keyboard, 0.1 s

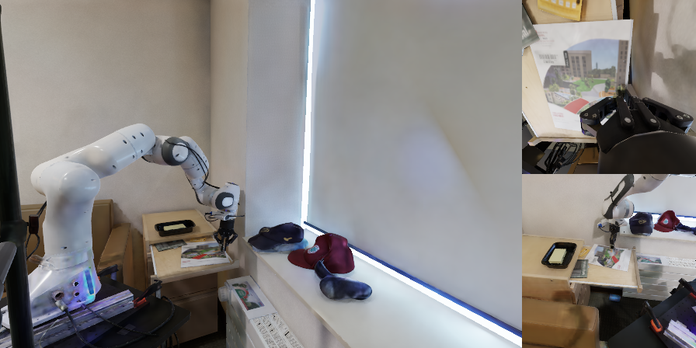R -184 570 1287, -13 99 -4, 96 13 26, 9. Camera 543, 0 13 99, 100 -2 0

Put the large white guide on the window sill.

> d2 r5 s5 x9
